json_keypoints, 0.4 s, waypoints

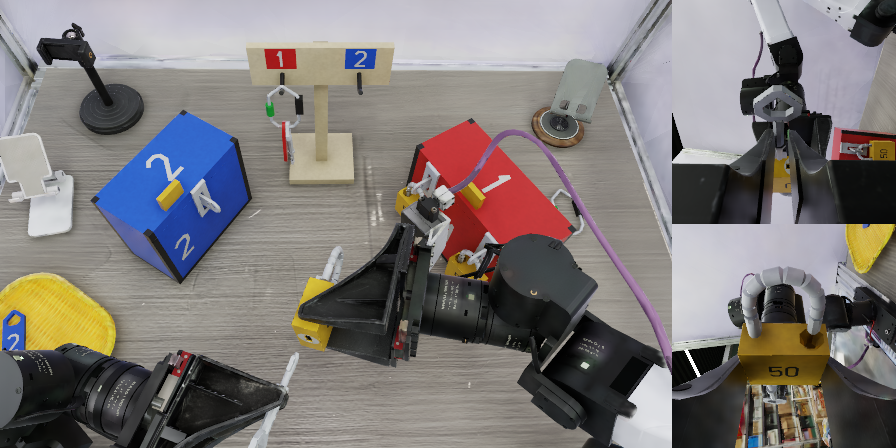R 151 3 270, 24 96 -13, -7 -12 -99, 54. L 74 48 283, -34 -93 14, -3 -13 -99, 10. Camera 5 0 720, 48 -2 -88, -1 -100 2
{"right": {"points": [122.2, -112.4, 286.0, 153.2, 7.5, 306.9, 148.3, -1.3, 233.7]}, "left": {"points": [114.8, 159.3, 267.0, 73.4, 45.7, 268.6, 74.4, 49.7, 298.2]}}

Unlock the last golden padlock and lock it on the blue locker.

{"right": {"points": [128.1, -110.3, 290.8, 155.1, 7.7, 293.6, 153.4, 4.3, 260.9]}, "left": {"points": [113.0, 158.4, 263.7, 70.5, 45.8, 268.1, 71.4, 48.0, 288.0]}}
